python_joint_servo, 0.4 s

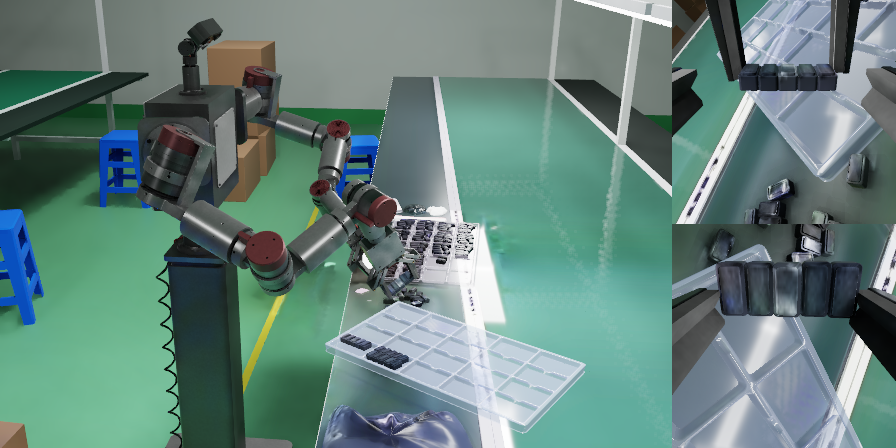R joints 156 -52 -125 -77 74 86 -79, 504 -188 97, 29 49 -82, 78 37 50, 69. L joints 12 89 30 -75 18 41 -87, 470 -146 123, 59 -74 -34, -76 -34 -56, 83. Camera 518 -1835 856, -10 93 -34, 99 11 0
right.servo_j([2.724, -0.912, -2.181, -1.349, 1.289, 1.494, -1.381])
right.gripper.move(0.069)
left.servo_j([0.215, 1.555, 0.527, -1.305, 0.306, 0.718, -1.515])
left.gripper.move(0.083)

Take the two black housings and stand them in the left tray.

right.gripper.move(0.064)
left.servo_j([0.230, 1.619, 0.541, -1.153, 0.324, 0.636, -1.570])
